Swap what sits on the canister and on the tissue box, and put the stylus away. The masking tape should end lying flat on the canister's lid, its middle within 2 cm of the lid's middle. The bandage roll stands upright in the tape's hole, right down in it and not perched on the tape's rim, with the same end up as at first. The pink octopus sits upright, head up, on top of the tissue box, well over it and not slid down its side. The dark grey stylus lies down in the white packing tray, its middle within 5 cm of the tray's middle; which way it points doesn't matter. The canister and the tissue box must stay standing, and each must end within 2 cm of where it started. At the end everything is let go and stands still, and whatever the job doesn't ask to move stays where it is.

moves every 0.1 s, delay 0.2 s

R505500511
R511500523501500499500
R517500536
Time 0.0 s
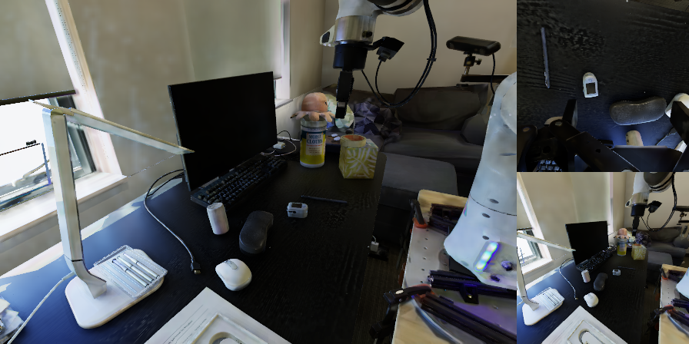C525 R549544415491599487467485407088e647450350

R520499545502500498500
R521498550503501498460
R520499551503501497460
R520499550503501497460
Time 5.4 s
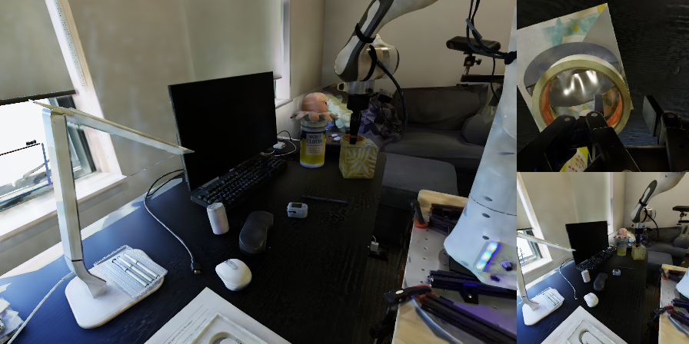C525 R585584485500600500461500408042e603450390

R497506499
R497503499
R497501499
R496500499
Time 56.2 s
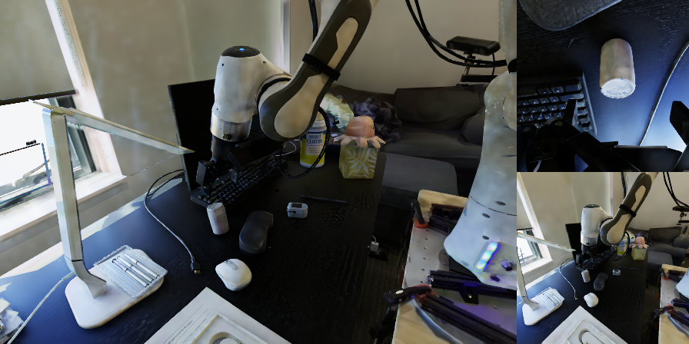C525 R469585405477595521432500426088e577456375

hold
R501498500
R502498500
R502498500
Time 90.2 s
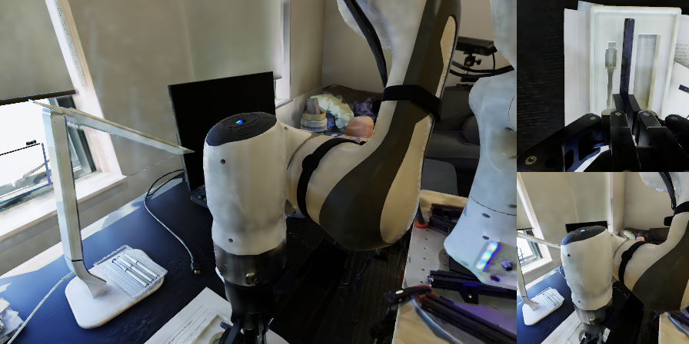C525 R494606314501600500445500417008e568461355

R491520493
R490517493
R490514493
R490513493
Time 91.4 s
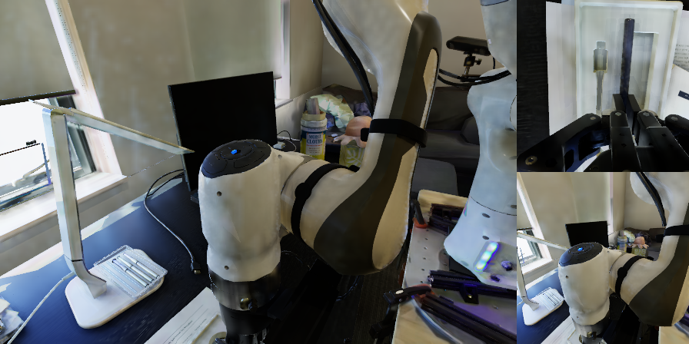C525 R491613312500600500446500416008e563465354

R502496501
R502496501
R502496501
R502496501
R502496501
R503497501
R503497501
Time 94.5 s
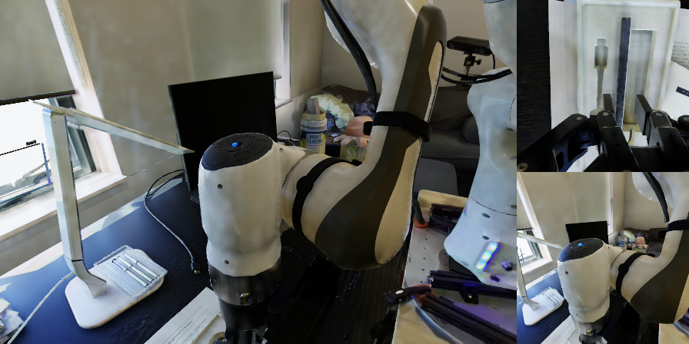C525 R491608312499600501446500416027e567462354

R497432504499499499522
R498443504498499499528
R498454503498498499515
R498474501497498499509
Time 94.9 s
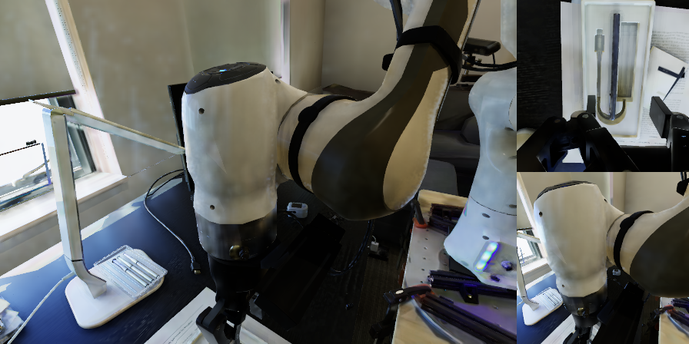C525 R490589313499600502444501417061e576456355

R498489499497498499500
R499499498497498498500
R499503498497498498500
R499503498497498498500
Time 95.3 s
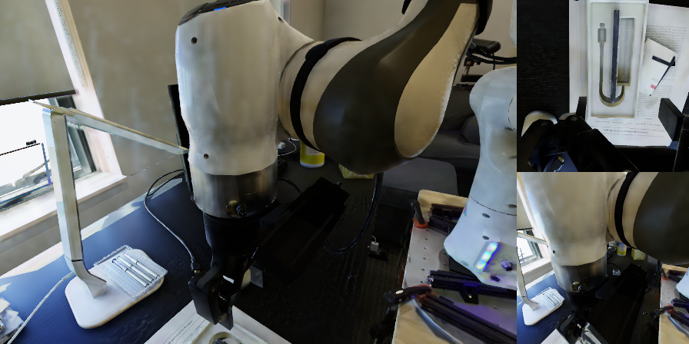C525 R490581314499600503445501417070e582452355

R498502497497498498500
R497502498497499499500
R497502498
R497502497
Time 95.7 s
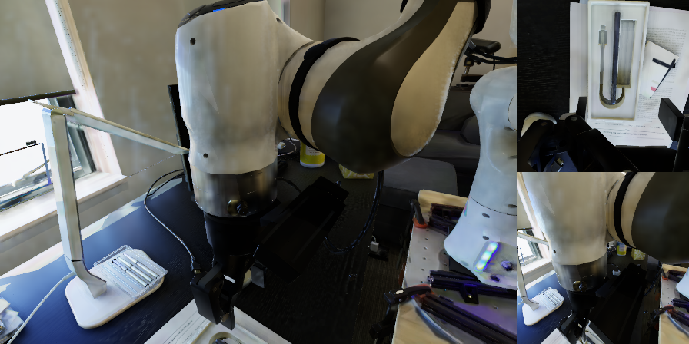C525 R490581314500600501445501416070e582452355

R497502497
R497502497
R497502497
R496501498
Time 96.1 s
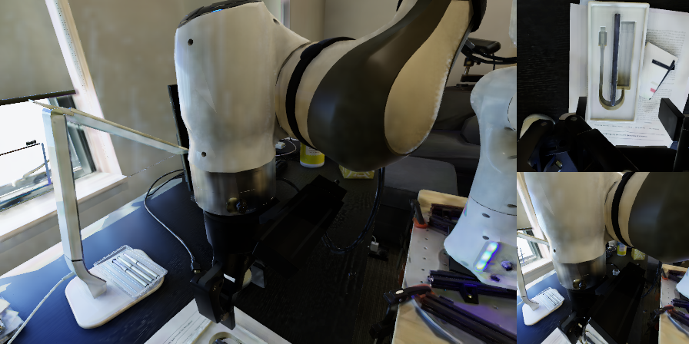C525 R490582314500600500446500416070e582452356

R497500498
R498500499
hold
hold
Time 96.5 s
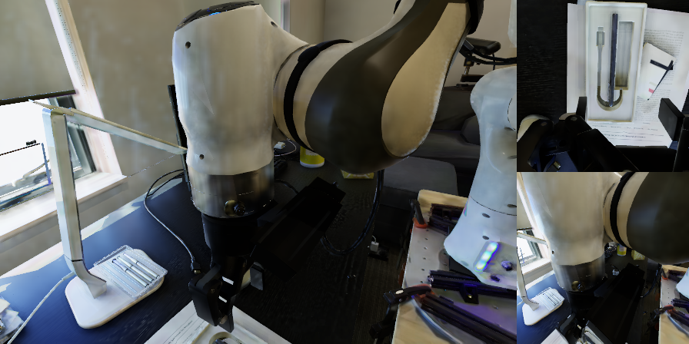C525 R490582313500600500446500416070e581453356

hold
hold
hold
hold
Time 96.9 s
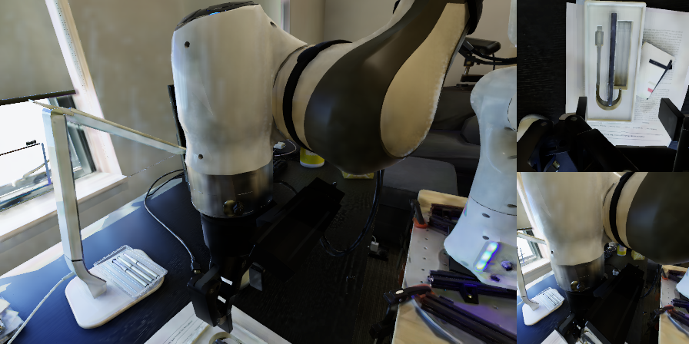C525 R489582313500600500446500416070e581453356

hold
hold
hold
hold
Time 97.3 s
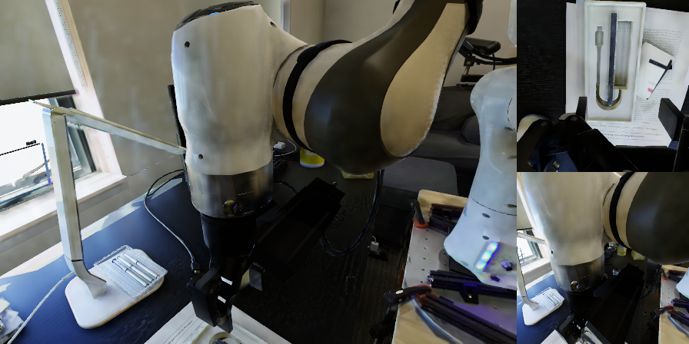C525 R489582313500600500446500416070e581453356

hold
hold
hold
hold
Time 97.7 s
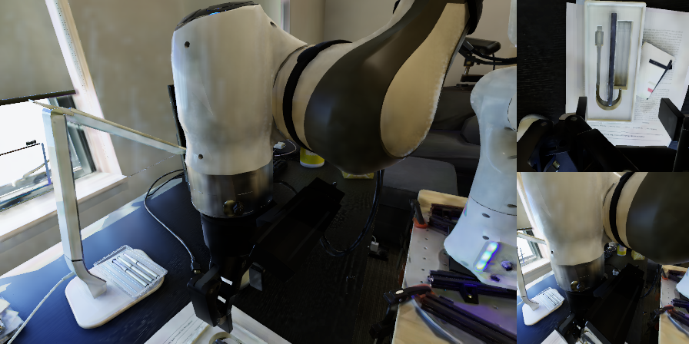C525 R489582313500600500446500416070e581453356

done
